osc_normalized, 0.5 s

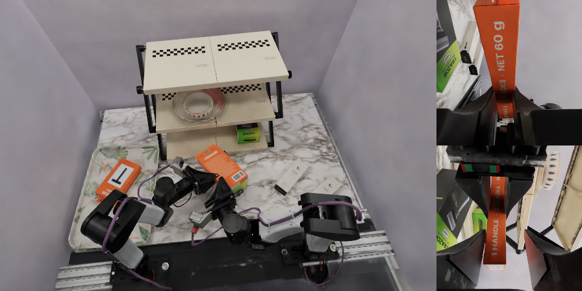R 221 -10 170, 93 36 -8, 6 8 100, 50. L 262 10 153, 53 -85 -3, 10 2 100, 18. Camera -140 20 962, 55 -4 -83, -10 -99 -2

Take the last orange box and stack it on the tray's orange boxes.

[-0.253, -0.126, 0.029, 0.003, -0.002, 0.000, -0.19, -0.014, -0.005, 0.000, 0.011, -0.003, -0.004, 1.00]
